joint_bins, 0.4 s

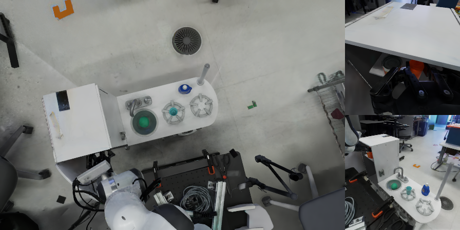R joints 21 38 21 -128 -150 128 -25, 505 394 319, 84 29 -47, 35 -94 5, 35. Camera 497 21 1503, 7 -1 -100, -19 -98 -1

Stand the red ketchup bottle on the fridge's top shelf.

133 132 123 134 129 128 130 0
